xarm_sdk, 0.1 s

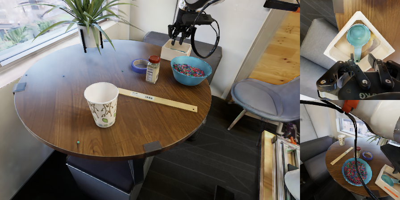R 701 -278 75, 14 -12 -98, 63 78 -1, 42. Camera 422 506 390, 33 -67 -66, -85 -52 10
arm.set_servo_cartesian([700.6, -278.0, 75.2, -179.6, 10.5, 141.1])
arm.set_gripper_position(403)

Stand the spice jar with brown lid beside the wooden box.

arm.set_servo_cartesian([692.1, -213.5, 114.2, -180.9, 7.7, 131.8])
arm.set_gripper_position(415)
